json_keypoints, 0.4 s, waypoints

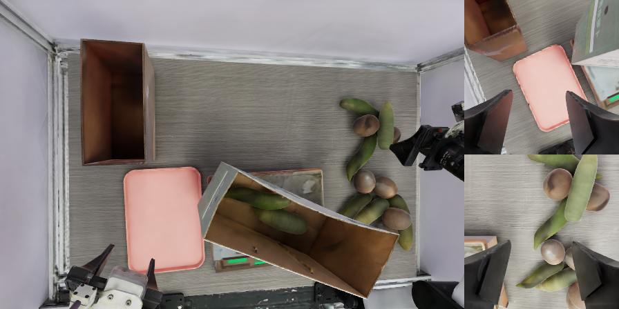R 467 -342 237, 52 7 -85, 2 -100 -8, 73. L 283 290 381, 71 -29 -64, -38 -93 0, 65. Camera 455 204 852, -1 -17 -99, 0 -99 17
{"right": {"points": [404.7, -350.5, 338.8, 466.4, -295.4, 240.2, 467.9, -387.8, 233.1]}, "left": {"points": [197.7, 325.1, 456.9, 267.5, 250.7, 380.7, 299.5, 329.3, 380.5]}}

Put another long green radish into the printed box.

{"right": {"points": [442.4, -393.9, 262.9, 500.9, -359.2, 153.6, 480.5, -450.2, 153.6]}, "left": {"points": [198.0, 325.3, 456.9, 267.5, 250.7, 380.7, 299.6, 329.4, 380.3]}}
